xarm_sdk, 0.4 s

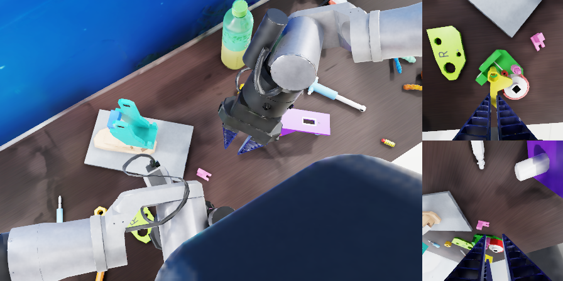R 307 -154 78, -4 37 -93, -79 -58 -20, 28. L 227 11 60, 17 -1 -99, -5 -100 0, 11. Camera 136 6 878, 25 -15 -96, -52 -85 0
right.set_servo_cartesian([306.5, -153.8, 77.6, -167.7, 18.3, -49.6])
right.set_gripper_position(227)
left.set_servo_cartesian([227.3, 11.3, 59.9, 179.9, -9.7, -2.8])
left.set_gripper_position(87)

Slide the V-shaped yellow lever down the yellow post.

right.set_servo_cartesian([315.8, -147.6, 72.8, -173.3, 22.7, -54.9])
right.set_gripper_position(234)
left.set_servo_cartesian([227.4, 11.1, 60.1, 180.0, -9.7, -2.8])
left.set_gripper_position(0)
